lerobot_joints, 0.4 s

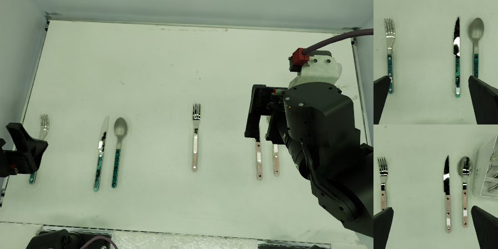R joints 31 78 85 -53 23 21, 323 -172 287, 75 0 -66, 1 -100 1, 88. L joints 17 52 66 -57 12 11, 239 348 268, 74 0 -67, 1 -100 1, 88. Camera 157 -4 749, 28 2 -96, 6 -100 -1
{"right_j1.pos": 31.0, "right_j2.pos": 78.0, "right_j3.pos": 84.9, "right_j4.pos": -52.7, "right_j5.pos": 22.8, "right_j6.pos": 21.4, "right_grip.pos": 99, "left_j1.pos": 16.5, "left_j2.pos": 52.2, "left_j3.pos": 66.3, "left_j4.pos": -57.1, "left_j5.pos": 12.2, "left_j6.pos": 11.0, "left_grip.pos": 100}

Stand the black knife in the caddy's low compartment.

{"right_j1.pos": 31.0, "right_j2.pos": 78.2, "right_j3.pos": 86.6, "right_j4.pos": -55.0, "right_j5.pos": 22.2, "right_j6.pos": 21.7, "right_grip.pos": 100, "left_j1.pos": 16.5, "left_j2.pos": 52.2, "left_j3.pos": 66.3, "left_j4.pos": -57.1, "left_j5.pos": 12.2, "left_j6.pos": 11.0, "left_grip.pos": 100}
